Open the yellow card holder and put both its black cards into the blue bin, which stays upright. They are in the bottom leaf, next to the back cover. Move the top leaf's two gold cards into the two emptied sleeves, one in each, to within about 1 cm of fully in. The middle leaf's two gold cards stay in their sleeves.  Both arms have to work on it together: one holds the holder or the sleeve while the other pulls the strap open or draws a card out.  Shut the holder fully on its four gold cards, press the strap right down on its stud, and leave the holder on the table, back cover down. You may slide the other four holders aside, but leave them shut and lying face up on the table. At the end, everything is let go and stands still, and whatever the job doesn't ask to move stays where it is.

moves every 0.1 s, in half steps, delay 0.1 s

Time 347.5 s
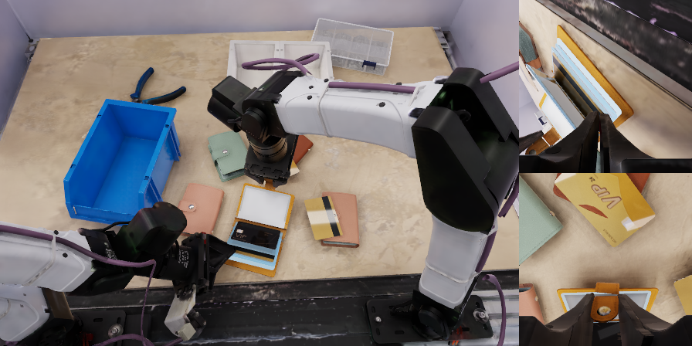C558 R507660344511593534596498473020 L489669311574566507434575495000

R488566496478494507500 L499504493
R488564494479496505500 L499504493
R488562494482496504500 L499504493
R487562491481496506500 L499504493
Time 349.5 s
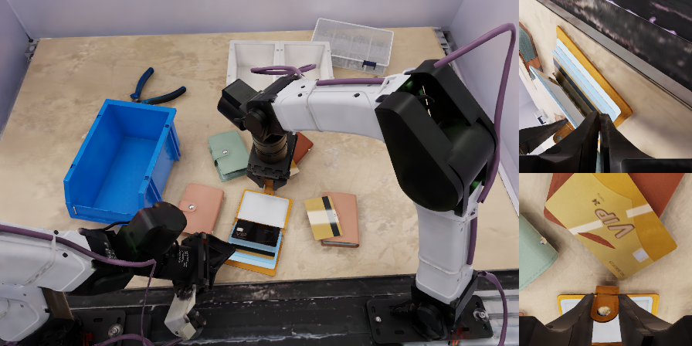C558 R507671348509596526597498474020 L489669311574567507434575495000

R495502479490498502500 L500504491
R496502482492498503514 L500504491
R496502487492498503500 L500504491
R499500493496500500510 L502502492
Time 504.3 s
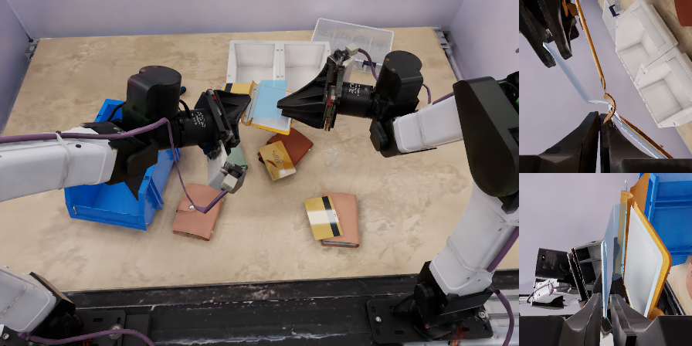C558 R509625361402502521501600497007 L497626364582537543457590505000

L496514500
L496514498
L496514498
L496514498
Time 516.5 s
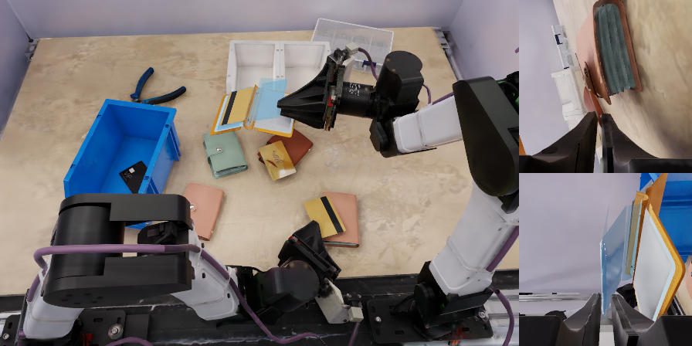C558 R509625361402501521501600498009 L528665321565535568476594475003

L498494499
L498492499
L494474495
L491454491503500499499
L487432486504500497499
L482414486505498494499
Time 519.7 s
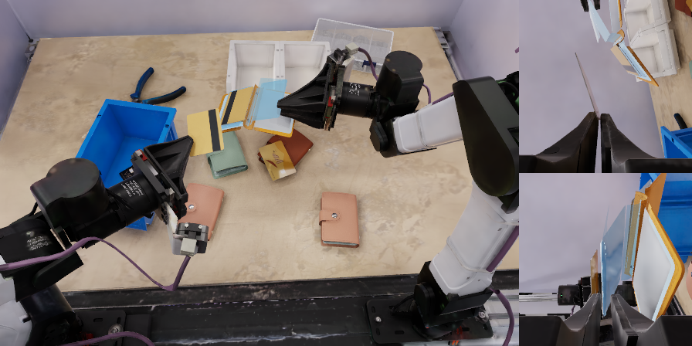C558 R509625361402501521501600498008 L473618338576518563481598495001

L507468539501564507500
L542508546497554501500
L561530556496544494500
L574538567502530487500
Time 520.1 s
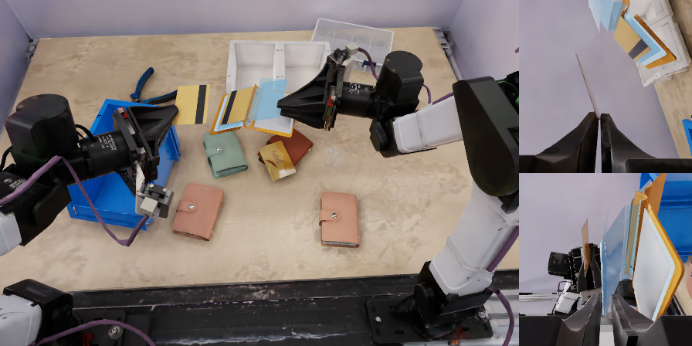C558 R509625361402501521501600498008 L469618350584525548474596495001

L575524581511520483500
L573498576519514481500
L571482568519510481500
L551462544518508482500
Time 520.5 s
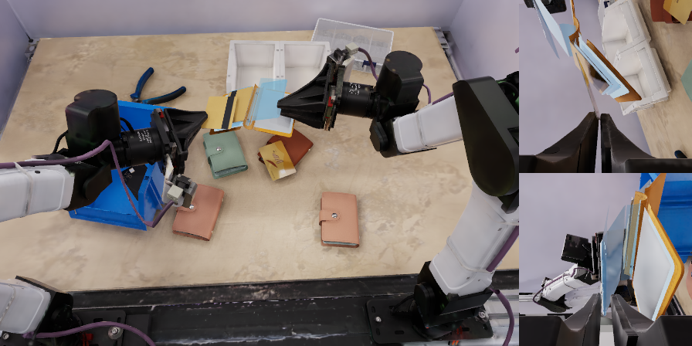C558 R509625361402501521501600498008 L478632360588526540475596493001

L533462528513506484500
L516468517508504488500
L511476514505502491500
L510484512501502494500
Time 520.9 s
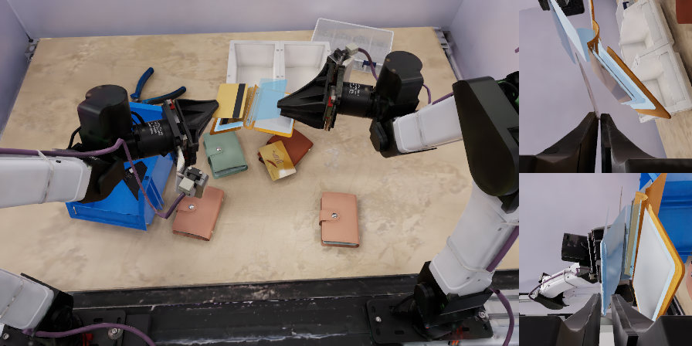C558 R509625361402501521501600498008 L482629363590519540479598499001

L511488510500504496500
L509490509
L507494504
L505498498
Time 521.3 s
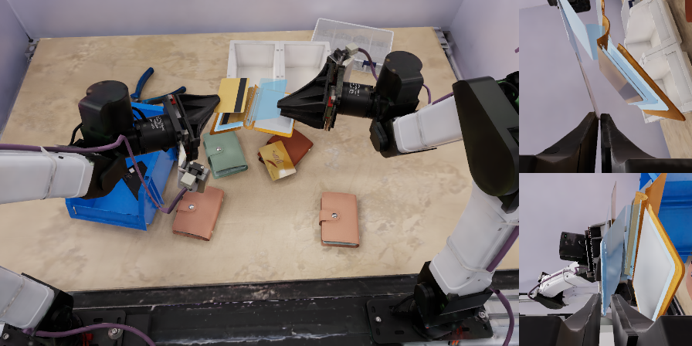C558 R509625361402501521501600498008 L483627365590518540481598500001

L502502496
hold
hold
hold
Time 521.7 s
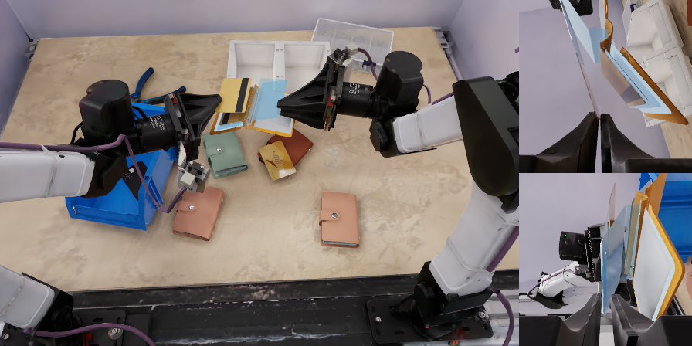C558 R509625361402501521501600498008 L484627365591517539482598500001

hold
hold
L506506501499502497500
L511508501498506495500
L515510501499508493500
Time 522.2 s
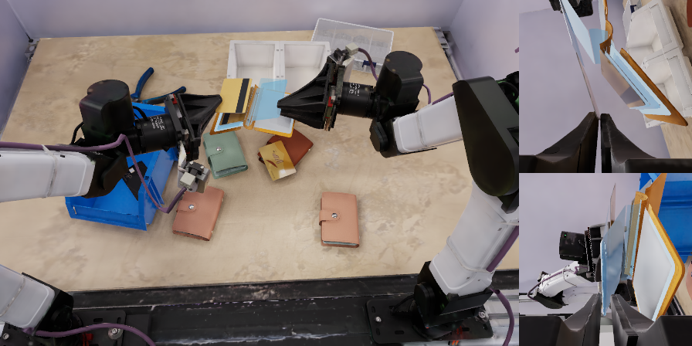C558 R509625361402501521501600498008 L484627365591517538482598500001

L512504499499506493500
L514492498503504495500
L515486497
L521488495
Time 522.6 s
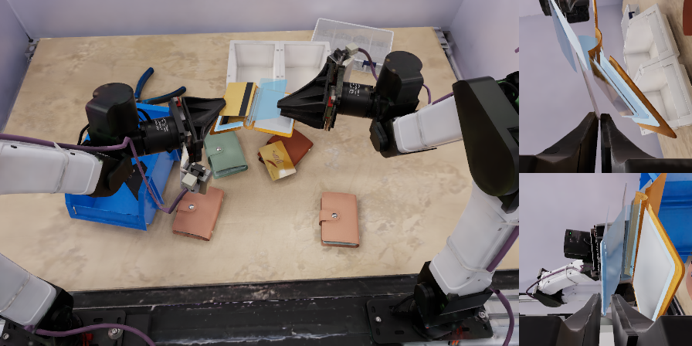C558 R509625361402501521501600498008 L485629365592515536484599499001

L518492496
L511496501
L502498505
L499500506
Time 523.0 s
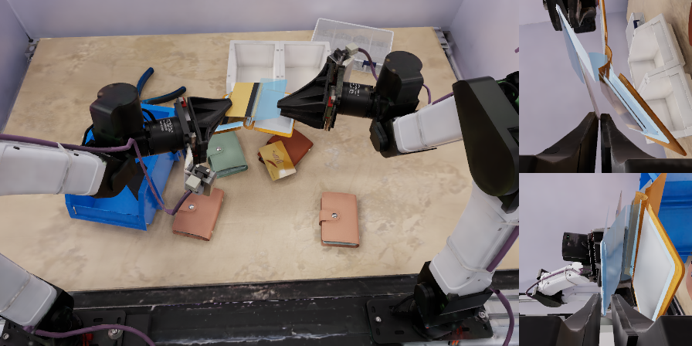C558 R509625361402501521501600498008 L488628364593514533485599500001

L499498506
L499498506
L500500504
hold
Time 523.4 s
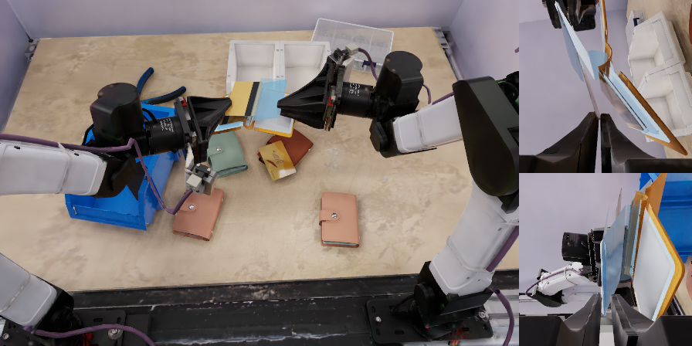C558 R509625361402501521501600498008 L488628364593514534485599500001

hold
hold
hold
hold
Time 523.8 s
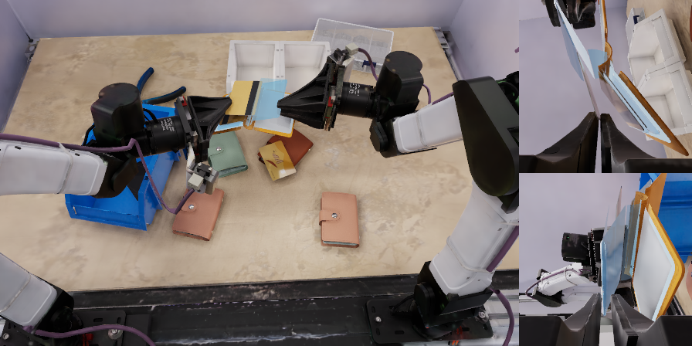C558 R509625361402501521501600498008 L488628364592514535485599500001

hold
L510498498499500497500
L520496497
L530494495498500495500
L530492498498498495500
L518492500498496495500
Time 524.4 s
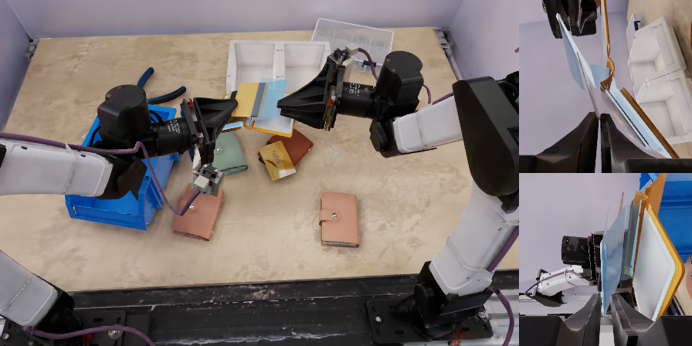C558 R509625361402501521501600498008 L491628363593513534486599499001

L514494503498496495500
L513496502
L513496502
L513496500
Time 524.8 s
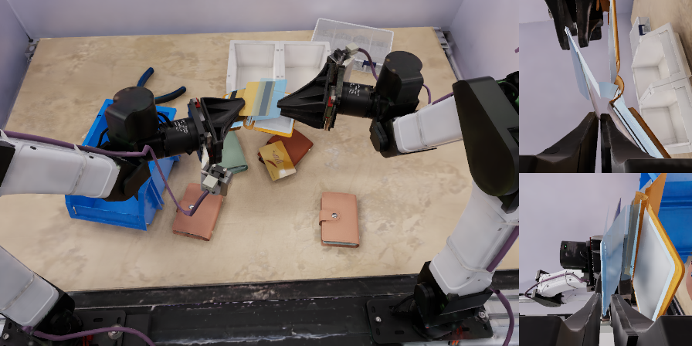C558 R509625361402501521501600498008 L494627363593511535488599499001

L513496500
L513496500
L515498501499498497500
L511500501
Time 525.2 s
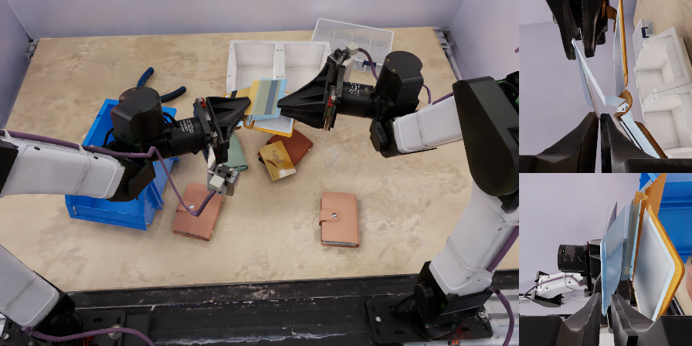C558 R509625361402501521501600498008 L497626363593511535489599499001

L504502502
hold
hold
hold
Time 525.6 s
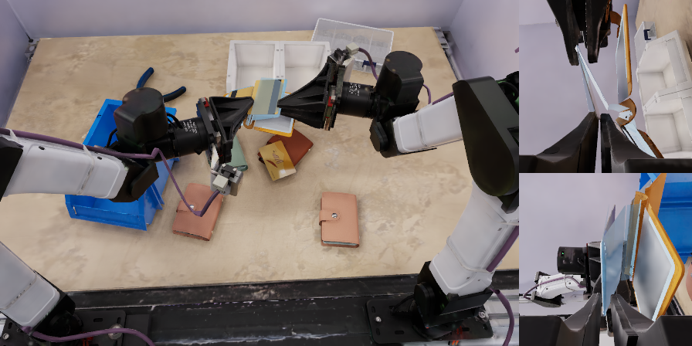C558 R509625361402501521501600498008 L498626363593509535490600499001

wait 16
R500500500500500500490 L499500502499500506500
L499498502501500512500
L499496502502500514500
L498496499502500519500
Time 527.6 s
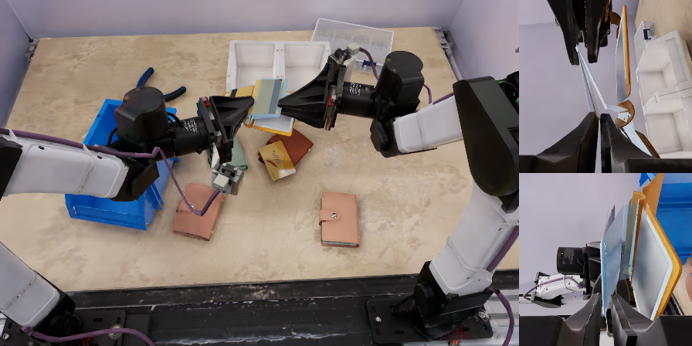C558 R509625362402501522501600498008 L498626363593510535489599499001

L496494498503500520500
L496494498502500521500
L496494498502500521500
L496494498502500521500
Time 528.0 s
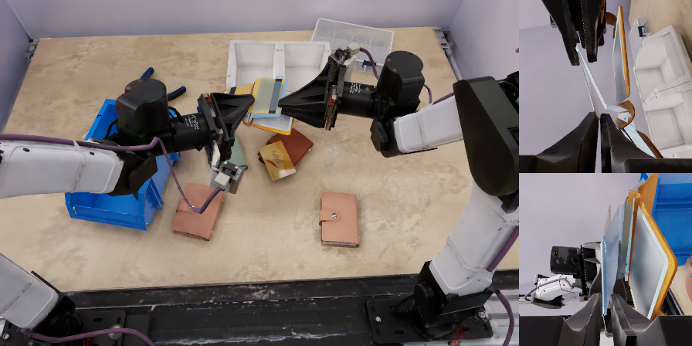C558 R509625362402501522501600498007 L498625363592517535482598500001

L496496498503500517500
L496496498503500513500
L496498498503500508500
L497500496501500507500
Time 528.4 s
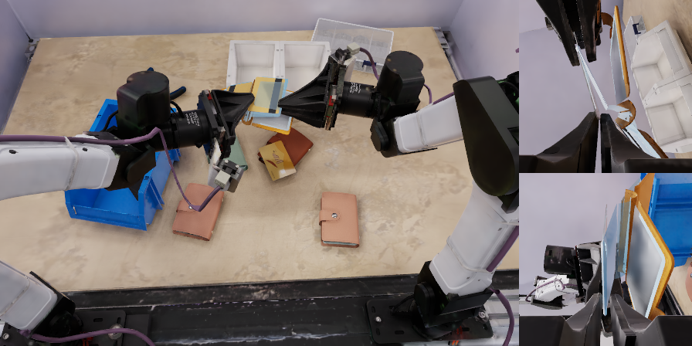C558 R509625362402501522501600498007 L498624363591522535476597501001

L497500496
L497500496
L497500496
hold
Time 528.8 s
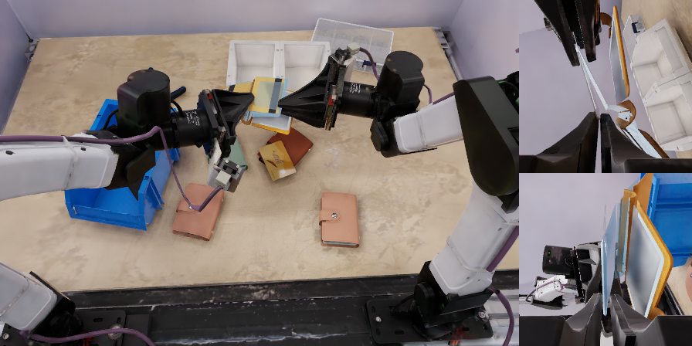C558 R509625362402501522501600498007 L498624363590523536474597502001

hold
hold
hold
hold
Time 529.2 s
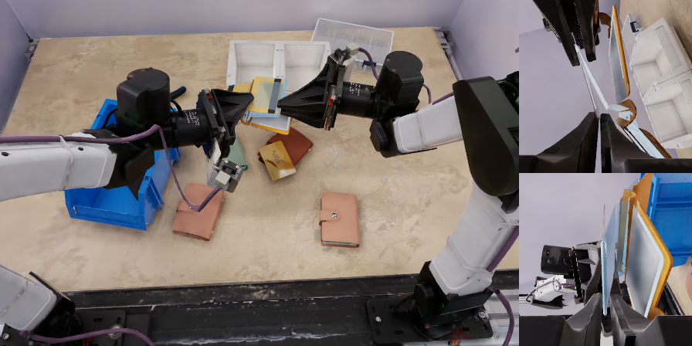C558 R509625362402501522501600498007 L498624363590524536473596502001

L500502500498500499514
L500502500498500499507
L500500500499502497505
L503492499
L504488500505502496500
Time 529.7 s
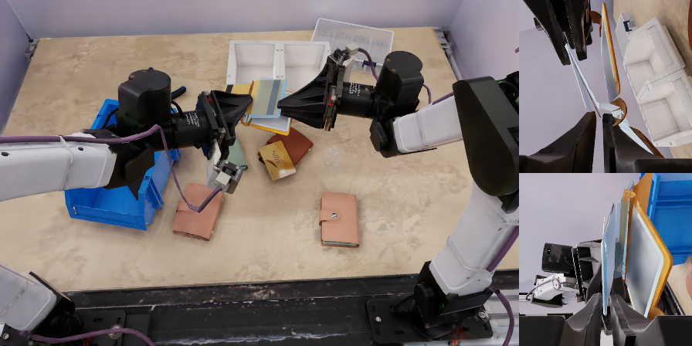C558 R509625361402501521501600498007 L497625363589527537471596499005

L505488498505504496500
L505488498505502496500
L503490499503502495500
L505492498
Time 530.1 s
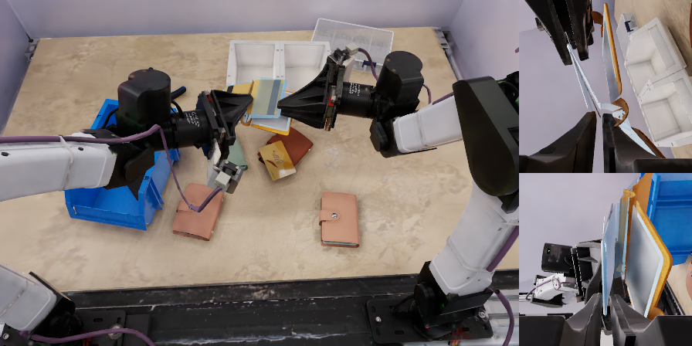C558 R509625361402501521501600498007 L497625363589526536472596500005

L503496499
hold
L500506500
L496504500
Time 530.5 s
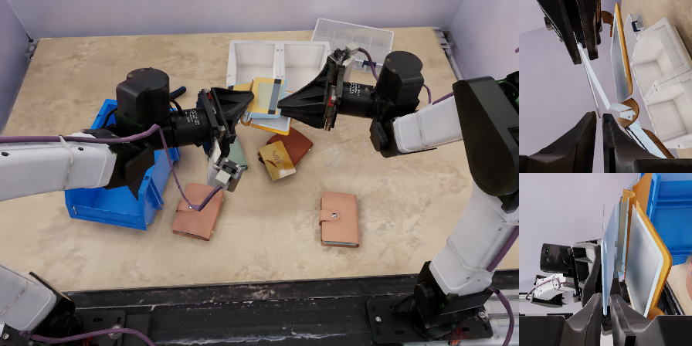C558 R509625361402501521501600498007 L498623363590524536474597502005

L491504500
L484502501
L479500501
L479500501
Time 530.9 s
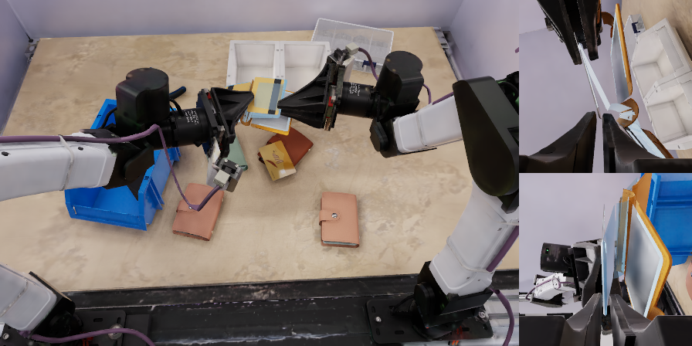C558 R509625361402501521501600498007 L498623363590523536474597502005

L477494502
L474488498
L475488496
L482490495
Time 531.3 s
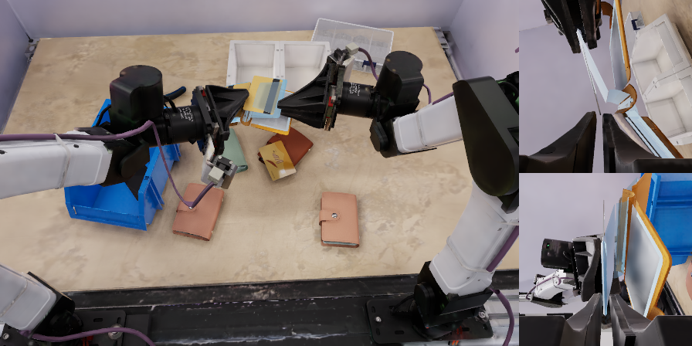C558 R509625361402501521501600498007 L495623364591523536475597501005

L489496495500500504505
L491502495
L491502495
L491500495
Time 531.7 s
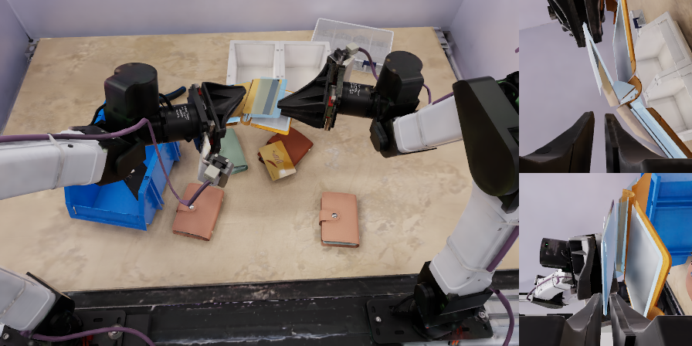C558 R509625361402501521501600498007 L494622364591523536475597501009

L493498496
L494498499
L496500500
hold
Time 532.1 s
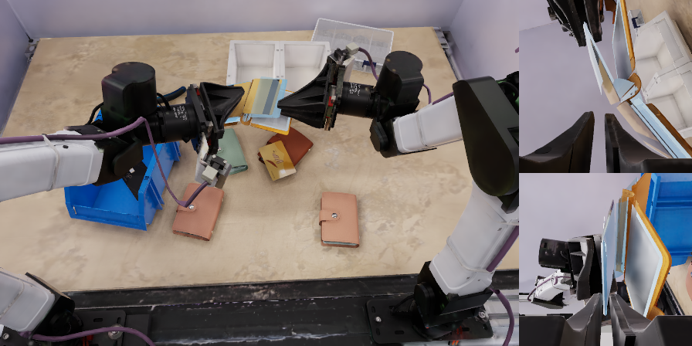C558 R509625361402501521501600498007 L494621363590524536474596501009

hold
hold
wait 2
L493492478504476488505
L486486457507450477505
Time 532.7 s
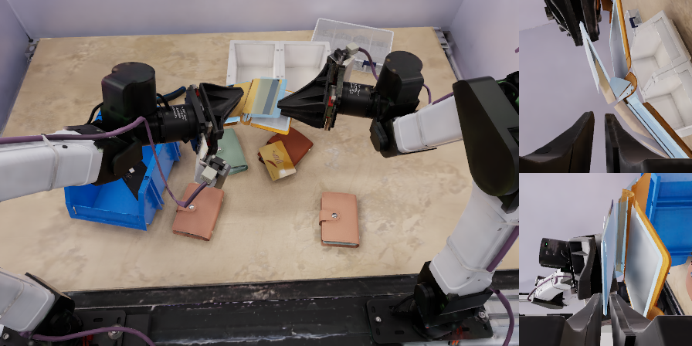C558 R509625361402501521501600498007 L493622363590525536473596501010

L491484444509428469507
L502470452513414462500
L507474481511400461500
L502486501509390460500
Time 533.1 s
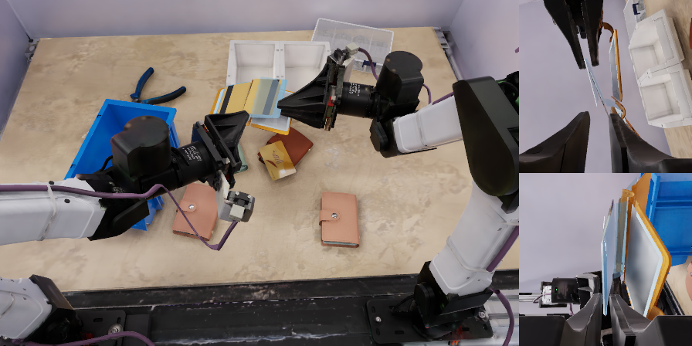C558 R509625361402501521501600498007 L497623350581517556480598499017

L502500523506388462500
L505492539508388463500
L491466540510414463500
L475460527508440466500
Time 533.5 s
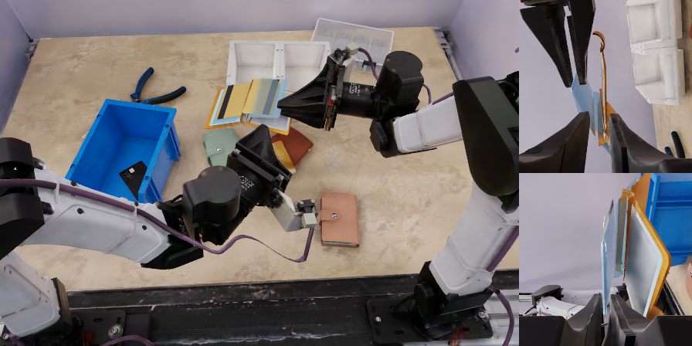C558 R509625361402501521501600498007 L505628349552511585487599496017

L462470512507464474500
L477478506503480481500
L492484503502488483500
L499486502503492486500
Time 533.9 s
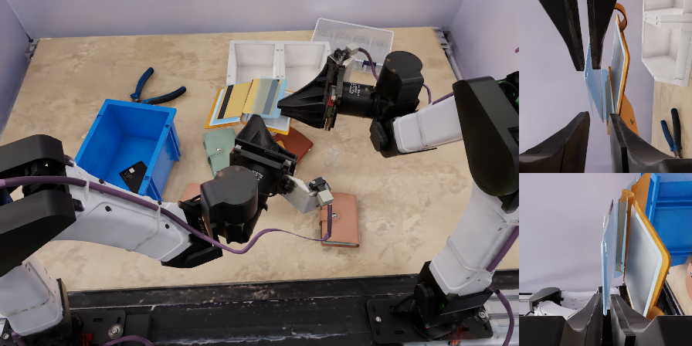C558 R509625361402501521501600498007 L501625351537505593494600497017

L502488501502496487500
L504492502502498492500
L504502500
L507506499
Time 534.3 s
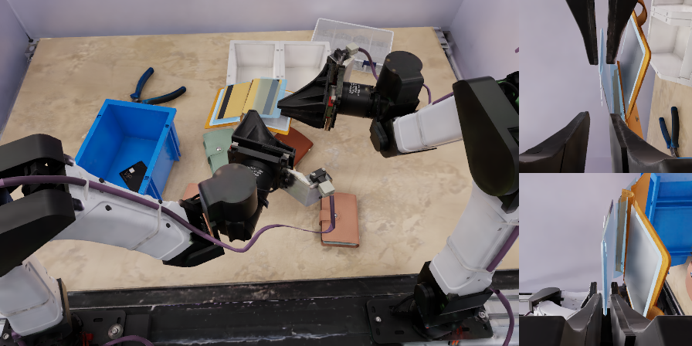C558 R509625361402501521501600498007 L500623352533501594501600498017

L507506499
L505504498
L504502497
L504502497
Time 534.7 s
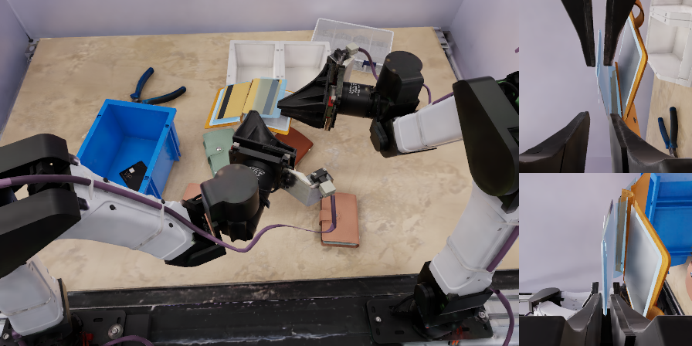C558 R509625361402501521501600498007 L500624352533501594501600498017

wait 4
L507502508
L514502516
L516502526
L511504531
L506506528
R500500496 L502502528
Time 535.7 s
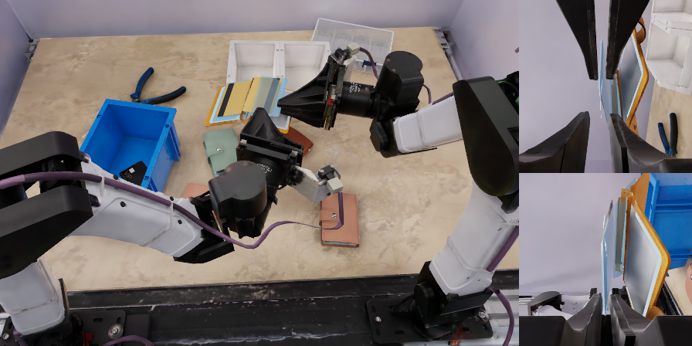C558 R509625362403501523501600498007 L503623353534501594502600498017

R498500490 L502500523
R497500487500492500494 L501494521
R496500487500492500494 L500490518
R496500487500492500494 L498486517
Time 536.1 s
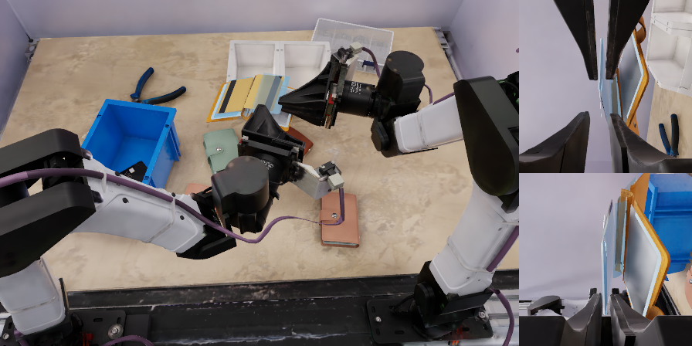C558 R510625363403501525501600498007 L504623355533501594501600498017

R495500484500490500494 L498482517
R494500486500490500494 L497482514
R494500486500492500494 L497482514
R494500486500490500494 L495480513
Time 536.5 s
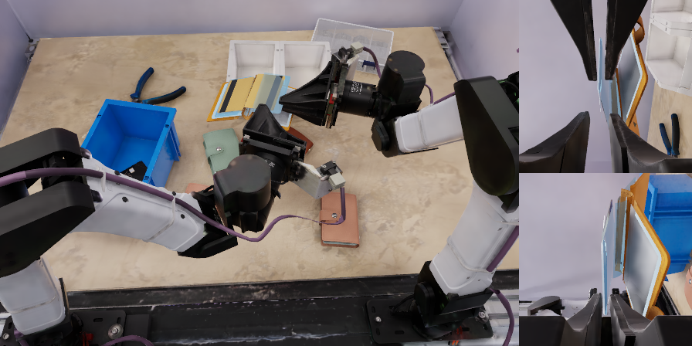C558 R510625364403501526501600498007 L504623355533502594500600498017

R494500486500490500494 L495482513
R494500486500490500494 L495480513
R494500486500490500494 L495480513
R494500486500490500494 L495482513
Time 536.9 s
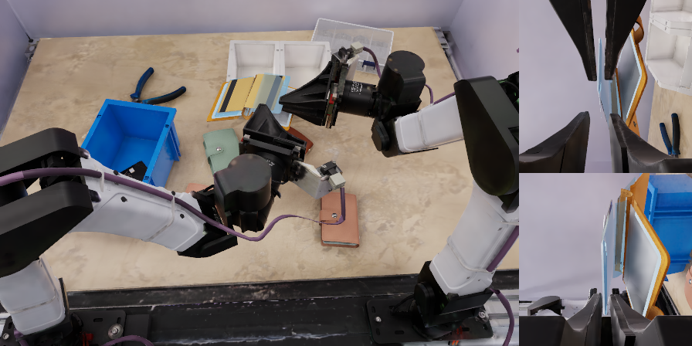C558 R510625364403501526501600498006 L504623355533503594499600497017

R494500486500492500494 L495482513
R494500486500492500494 L495482513
R494500486500490500494 L495484511
R494500486500490500494 L495488506
R494500486500492500494 L494490504
R494500486500492500494 L493492501
R494500486500492500494 L493494496
R494500486500490500494 L492498494
R494500486500492500494 L492500489
R494500486500492500494 L491502486
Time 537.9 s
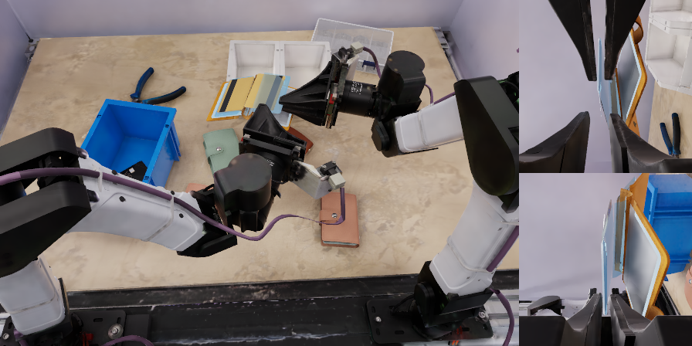C558 R510625364403501525501600498006 L504623355533503594499600497017

R495500488500492500494 L492506485
R496500491 L491508482
R496500494 L491510482
R497500496 L491512482
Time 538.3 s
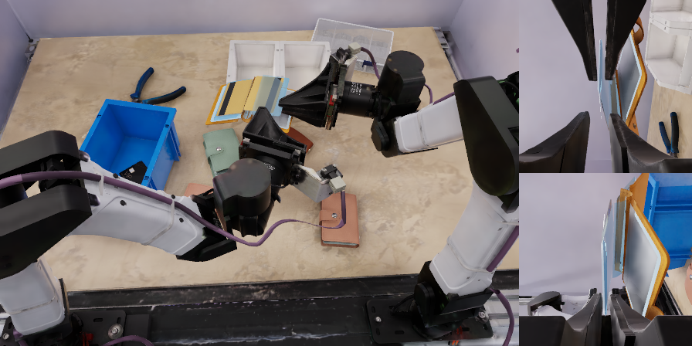C558 R510625362403501522501600498006 L504623353533502594500600498017

L491512486
L494512490
R501500507 L495512493
R501500507 L494512495
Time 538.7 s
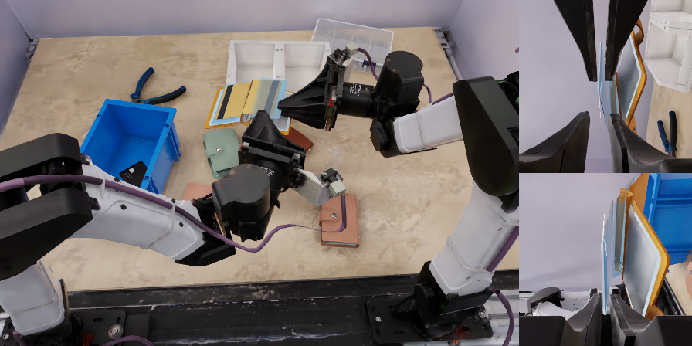C558 R509625361402501520501600498006 L504623352533501594501600498017

R501500507 L494512495
R501500507 L494512495
R501500507 L496512495
R503498508 L497510496
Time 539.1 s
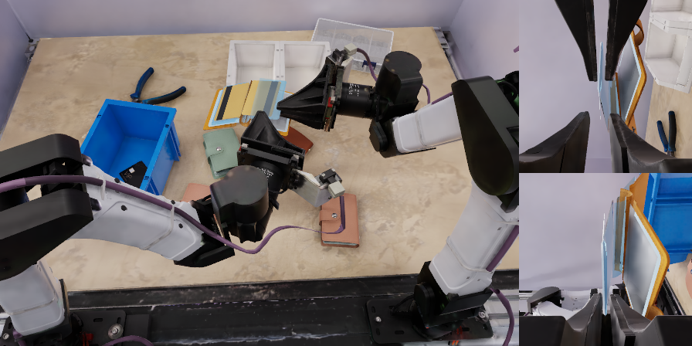C558 R508625360402501518501600498006 L503624352533501594502600498017

R506498519500512500494 L496504498
R512498529500516500494
R510498528500516500494
R508498524500514500494
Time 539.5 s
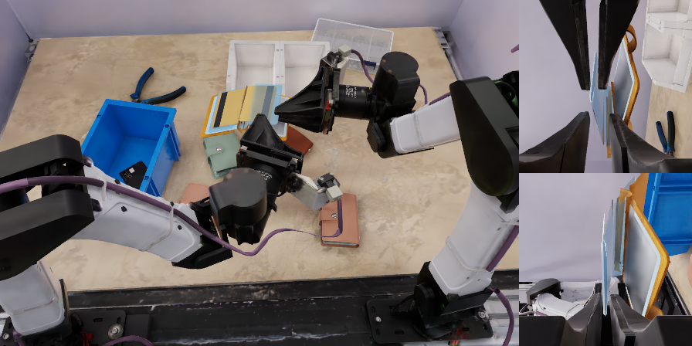C558 R508625358401501515501600498006 L503625351535502594500600498017

R508498520500512500494
R504498513500508500494
R502498505
hold
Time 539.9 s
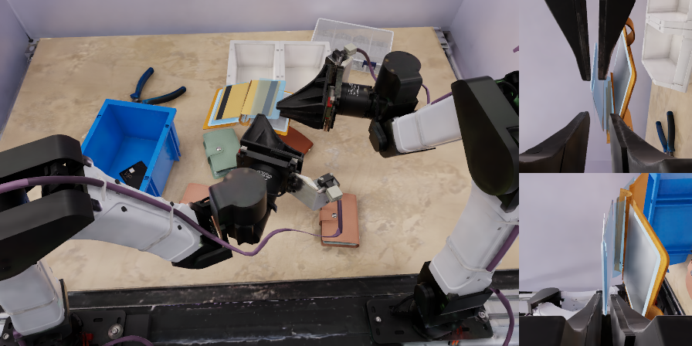C558 R509625361402501520501600498006 L503625351535502594500600498017

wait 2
R500498496
R500498496
R500498496
R500498496
R500498496
R499498497
hold
L501498507
L504498513
L507498522
L509498527
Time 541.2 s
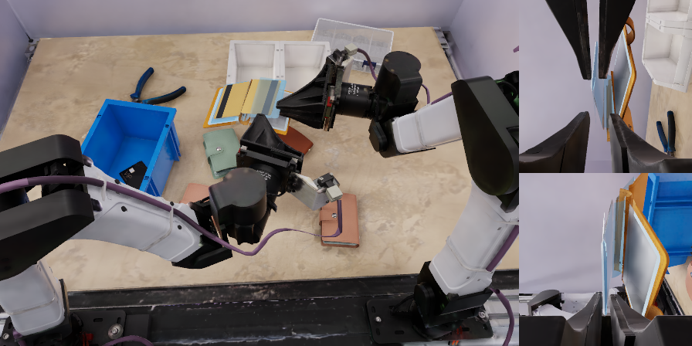C558 R509625361402501521501600497006 L503625352534502594500600498017

L510494525
L517492520
L518492514
L519490512
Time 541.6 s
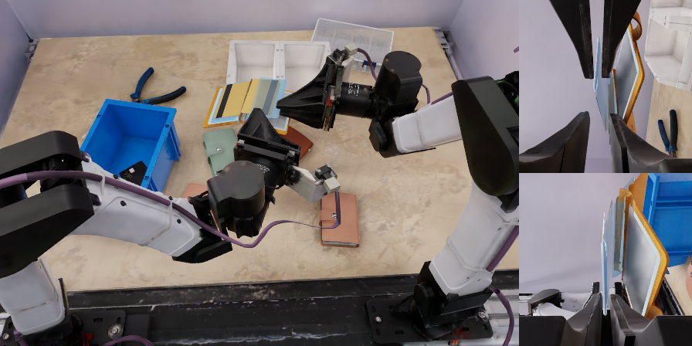C558 R509625361402501521501600498006 L502624354533501595501600498017

L517488511
L515482510
L513478509
L512474508
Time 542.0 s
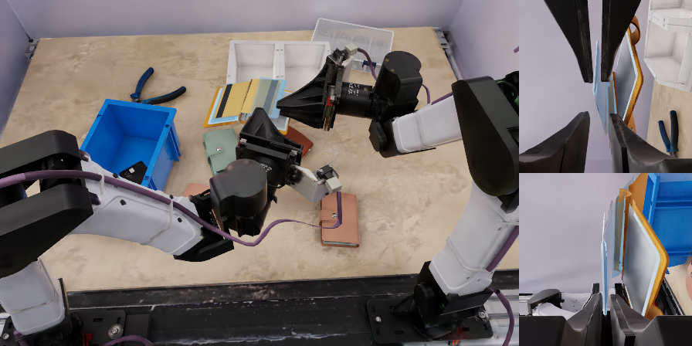C558 R509625361402501521501600498006 L503624354533503594499600497017

L512474508
L512478508
L512480508
L512480508
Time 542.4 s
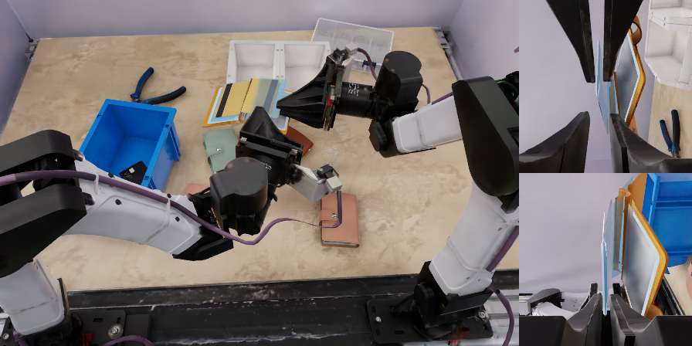C558 R509625361402501521501600498006 L503623354533503594498600497017

L512480508
L512480508
L508484506
L505488503
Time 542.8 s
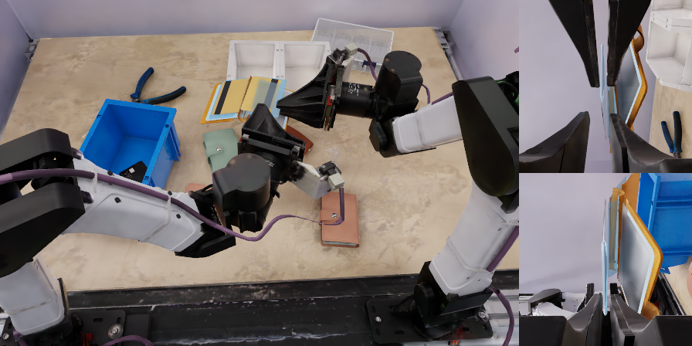C558 R509625361402501521501600497006 L503622355533503594498600497017

L504492502
L502492501
L503492499
L502492501
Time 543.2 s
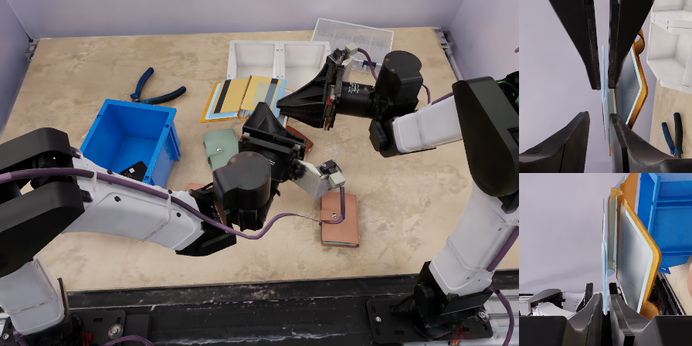C558 R509625361402501521501600497006 L504622355534503594498600497017

L503492499
L503492499
L503492499
L502492501
L502492501
L503494499
L501494498
L501494498
L501496498
L501496498
L501496498
L501496498
L501496498
L500502500
L500510500
L497512489500502500500
L495516479501504503500
